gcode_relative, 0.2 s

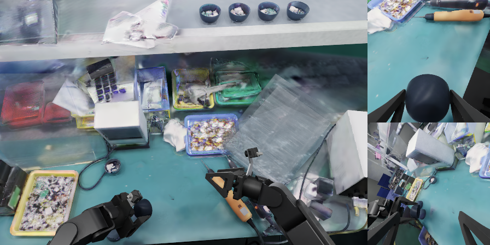R 391 -96 219, 49 82 -29, 41 -51 -75, 82. L 335 126 122, 36 -61 -70, -86 -51 -1, 59. Camera 111 13 940, 54 -4 -84, -7 -100 0

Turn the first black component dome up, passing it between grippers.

T1 G91 G1 X-0.8 Y-10.4 Z3.6 A-1.9 B-2.0 C-0.3 S82.4
T2 G91 G1 X-6.0 Y-10.3 Z-13.7 A10.9 B6.1 C0.9 S47.3
